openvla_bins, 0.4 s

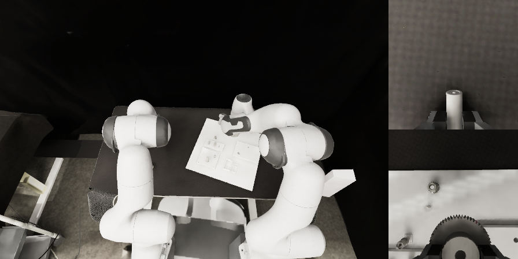R 235 7 1269, 0 56 83, 94 28 -19, 33. L -256 63 1338, -1 57 82, 65 -63 44, 14. Camera 1152, 1 -57 -82

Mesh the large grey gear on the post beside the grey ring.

108 117 143 128 128 128 0 128 128 128 128 128 128 0
